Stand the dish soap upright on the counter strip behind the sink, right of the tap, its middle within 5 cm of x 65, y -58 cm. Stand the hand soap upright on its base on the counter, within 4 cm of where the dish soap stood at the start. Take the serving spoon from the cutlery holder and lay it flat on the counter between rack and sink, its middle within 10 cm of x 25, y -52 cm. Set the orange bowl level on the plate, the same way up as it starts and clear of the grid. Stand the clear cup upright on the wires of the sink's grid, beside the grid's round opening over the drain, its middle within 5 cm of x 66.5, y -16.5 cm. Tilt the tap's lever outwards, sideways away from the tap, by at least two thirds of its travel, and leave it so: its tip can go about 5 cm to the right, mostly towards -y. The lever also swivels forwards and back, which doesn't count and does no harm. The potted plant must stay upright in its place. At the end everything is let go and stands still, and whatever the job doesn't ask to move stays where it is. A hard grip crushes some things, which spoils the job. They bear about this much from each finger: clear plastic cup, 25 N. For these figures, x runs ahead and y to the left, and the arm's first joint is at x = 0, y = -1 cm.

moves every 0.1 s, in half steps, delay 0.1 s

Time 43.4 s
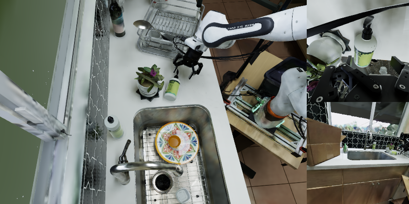C563 R530721404461582458592531475088e652621377

R481490506496496502500
R483490506496496502500
R485494508
R489498505
R494502503
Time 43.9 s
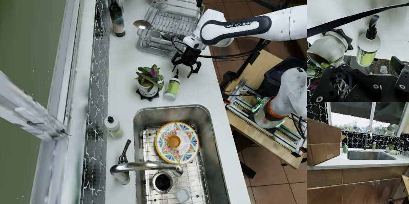C563 R527720404460581456592532476088e649621377

hold
hold
hold
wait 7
R496514486500504502500
R491530475500506504500
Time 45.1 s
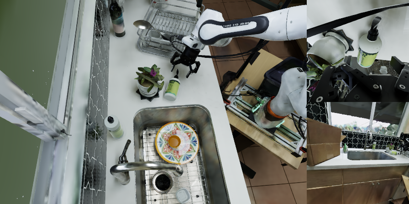C563 R527720405461581456592532477088e647622376

R481554460501508506500
R476576450505510506500
R471586453506508503500
R470588461506506501500
R471578473506504501500
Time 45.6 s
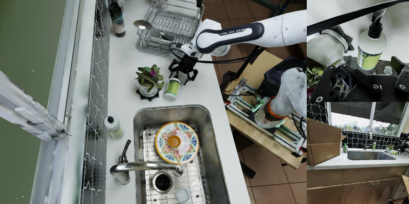C563 R523728397457579456590534473088e645622375

R472568485506502499500
R479550496508502499500
R484532504508502501500
R485518508506502501460
R487510507506502501460
